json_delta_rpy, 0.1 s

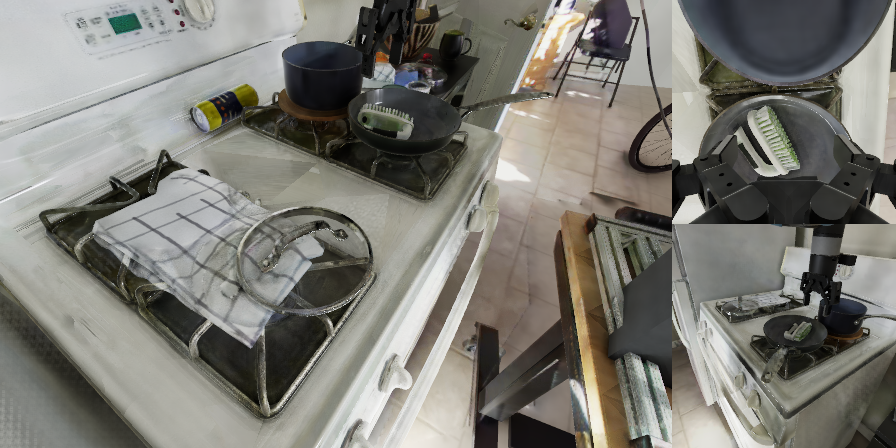R 604 -41 146, 1 1 -100, -7 -100 -1, 85. Camera 339 515 362, 37 -59 -71, -83 -56 3

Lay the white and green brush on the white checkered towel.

{"arm": {"position": {"x": -9.0, "y": 5.6, "z": -4.7}, "rotation": {"roll": -0.2, "pitch": 0.0, "yaw": 4.9}}}
